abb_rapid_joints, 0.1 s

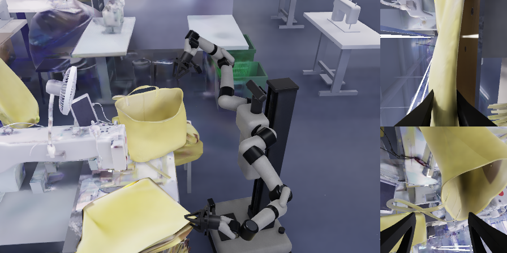R joints -19 114 46 -104 37 -74 -80, 403 -222 744, 58 25 -78, -11 97 23, 59. L joints 17 61 46 -93 -14 -52 -19, 508 476 454, 92 -39 -3, -3 1 -100, 20. Torso joints 454. Base. Camera 700 1351 1517, -19 -80 -56, -97 23 0
T_ROB_R: MoveAbsJ [-18.9,114.0,46.3,-104.0,36.9,-73.9,-79.6], vmax, fine, tool0;
T_ROB_R: g_MoveTo 58.7;
T_ROB_L: MoveAbsJ [17.2,60.6,45.9,-92.7,-13.9,-52.4,-18.5], vmax, fine, tool0;
T_ROB_L: g_MoveTo 19.6;
Set_torso [453.7];
Set_base [0.0,0.0,0.0];

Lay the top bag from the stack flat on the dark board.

T_ROB_R: g_MoveTo 59.7;
T_ROB_L: MoveAbsJ [16.0,59.7,43.8,-91.5,-17.0,-53.3,-15.2], vmax, fine, tool0;
T_ROB_L: g_MoveTo 0.0;
Set_base [-0.3,-0.2,0.0];
